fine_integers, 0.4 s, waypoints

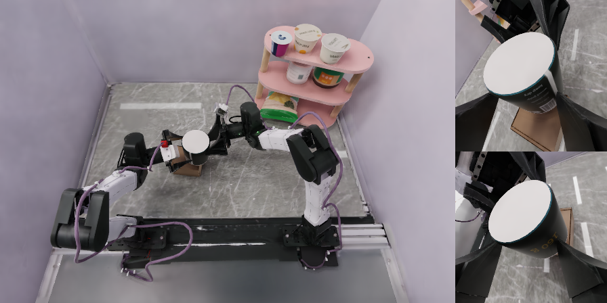R 308 63 160, -17 98 -10, 90 11 -41, 87. L 287 139 161, 36 -92 -15, -87 -27 -42, 86. Camera -187 17 949, 51 -3 -86, -2 -100 3
30775,6318,15954,-13664,-10570,-7286,8700,28661,13869,16113,14245,-15120,16532,8606

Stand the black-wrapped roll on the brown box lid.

30856,9318,14273,-13659,-10567,-6667,8656,28336,16132,14872,14226,-15069,16390,8522
